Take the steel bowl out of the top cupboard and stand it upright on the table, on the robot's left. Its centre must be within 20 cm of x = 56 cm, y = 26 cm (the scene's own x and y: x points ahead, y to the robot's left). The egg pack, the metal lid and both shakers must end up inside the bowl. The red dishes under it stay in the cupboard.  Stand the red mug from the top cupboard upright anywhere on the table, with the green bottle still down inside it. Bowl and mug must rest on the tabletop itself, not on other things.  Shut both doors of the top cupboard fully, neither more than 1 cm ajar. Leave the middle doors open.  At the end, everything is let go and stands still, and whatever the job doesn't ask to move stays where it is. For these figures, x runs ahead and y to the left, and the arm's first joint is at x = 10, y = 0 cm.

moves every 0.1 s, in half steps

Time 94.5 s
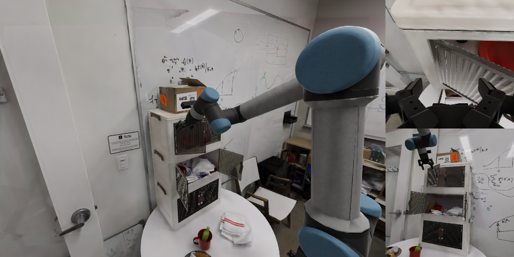C517 R484567456455571554577500564085

R505498526501470502500
R503498525501472502500
R499500526500472500500
R495500526500470500500
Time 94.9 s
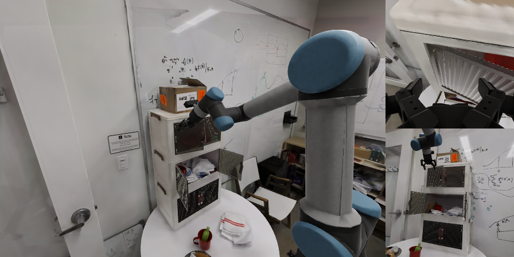C517 R484566460445571545564500577085

R495502526500472500500
R494502519500484500500
R494500515502494499500
R494500512
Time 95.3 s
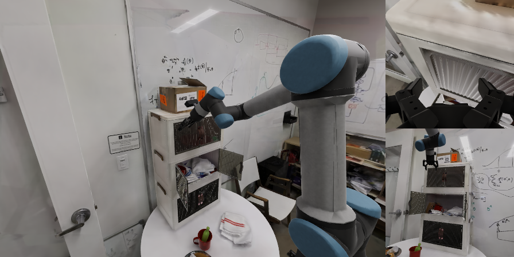C517 R483567464442571540556500583085

R494500509
R495500506
R494498505
R504480492
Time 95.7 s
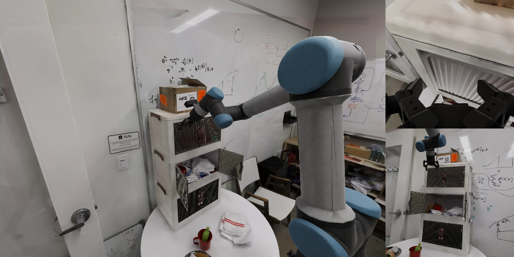C517 R483567465442571540556500583085

R513464478
R526442461502498503500
R533436453502498506500
R539428449504500509500
